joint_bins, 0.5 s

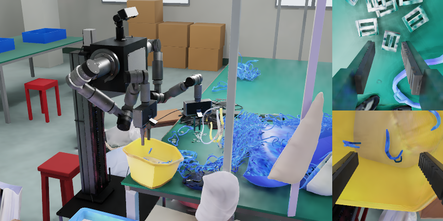R joints 126 -124 -78 -125 -65 141 -45, 241 -265 162, 0 0 -100, -6 -100 0, 55. L joints -98 -109 114 -110 17 124 36, 347 267 25, 1 1 -100, -81 -59 -1, 25. Camera 847 -1682 869, -32 88 -34, 94 34 0

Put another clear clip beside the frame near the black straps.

128 128 128 128 128 128 128 152 131 130 128 131 127 121 129 0
